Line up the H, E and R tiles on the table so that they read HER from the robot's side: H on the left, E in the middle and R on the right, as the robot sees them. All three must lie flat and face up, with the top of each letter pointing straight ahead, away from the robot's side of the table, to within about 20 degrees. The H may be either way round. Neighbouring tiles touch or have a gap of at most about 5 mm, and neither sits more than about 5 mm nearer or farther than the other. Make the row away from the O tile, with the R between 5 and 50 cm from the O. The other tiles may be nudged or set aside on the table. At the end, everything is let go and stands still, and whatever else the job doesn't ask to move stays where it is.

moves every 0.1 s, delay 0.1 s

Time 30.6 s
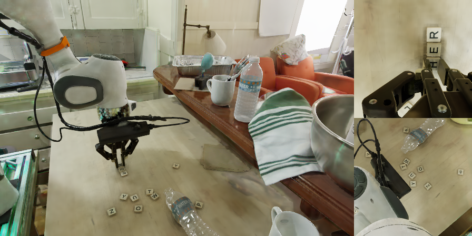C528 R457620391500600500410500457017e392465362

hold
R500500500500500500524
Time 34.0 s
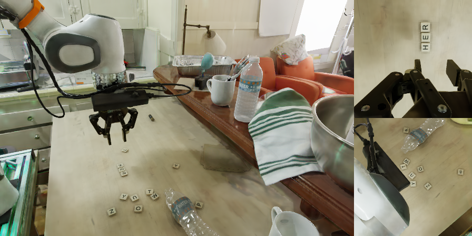C528 R457597391500600499409500458042e372463347

hold
hold
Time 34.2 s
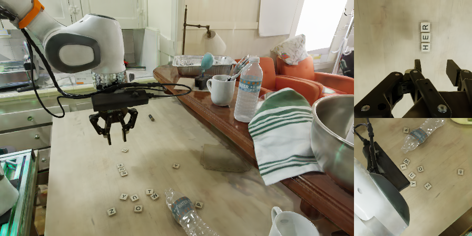C528 R457597391500600499409500458042e372463347

hold
hold
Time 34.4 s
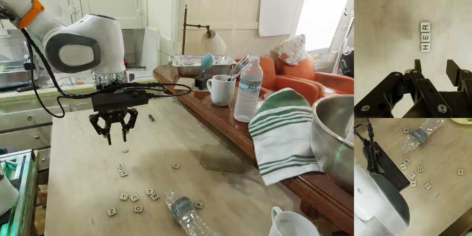C528 R457597391500600499409500458042e372463347

hold
hold
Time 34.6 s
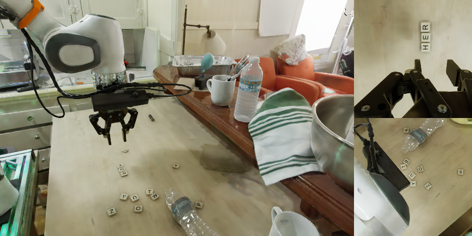C528 R457597391500600499409500458042e372463347

hold
hold
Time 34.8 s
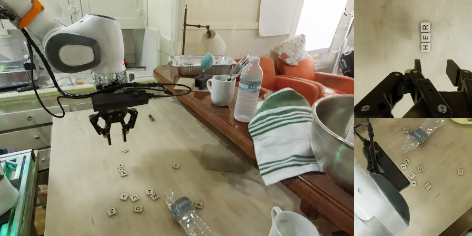C528 R457597391500600499409500458042e372463347

done
